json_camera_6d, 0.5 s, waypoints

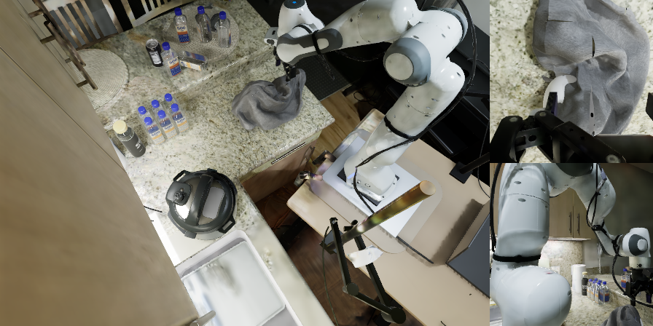R 164 -389 1285, 1 40 92, 43 83 -36, 89. Camera 1454, 0 -40 -92
{"arm": {"position": [0.164, -0.389, 1.285], "rotation": [0.902, -0.400, 0.159, 0.431, 0.827, -0.362], "gripper": 0.089}}

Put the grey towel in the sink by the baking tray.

{"arm": {"position": [0.185, -0.328, 1.332], "rotation": [0.887, -0.426, 0.177, 0.461, 0.814, -0.353], "gripper": 0.088}}
